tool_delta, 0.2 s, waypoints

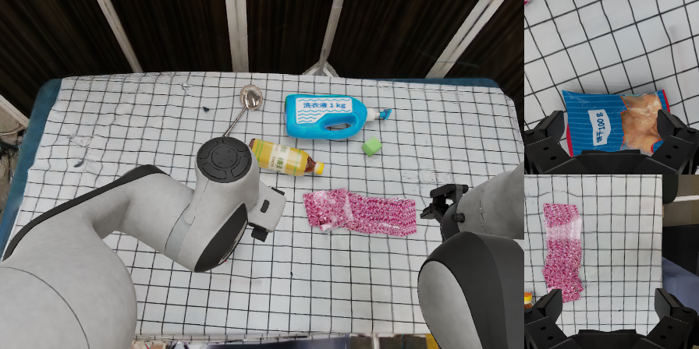R 267 528 81, 1 100 -1, -6 -1 -100, 85. L -45 716 165, -1 100 -1, -39 -1 -92, 85. Camera 841, 1 94 35, 100 -1 0

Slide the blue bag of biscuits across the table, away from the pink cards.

L506499508500500500492
